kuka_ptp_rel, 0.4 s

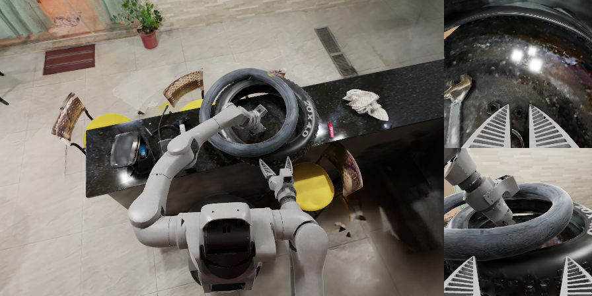R joints -144 4 8 -166 4 -25 8, 349 -251 147, 92 2 -39, 2 -100 0, 118. L joints 1 -6 77 -51 -70 54 6, 608 -243 27, 34 -44 -83, -79 -62 1, 25. Camera -130 14 1231, 46 -2 -89, -6 -100 -1

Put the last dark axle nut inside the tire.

L: PTP_REL {A1 -4.81, A2 2.97, A3 0.91, A4 -1.83, A5 0.04, A6 4.44, A7 -5.72}
L: GRIP(26.3)
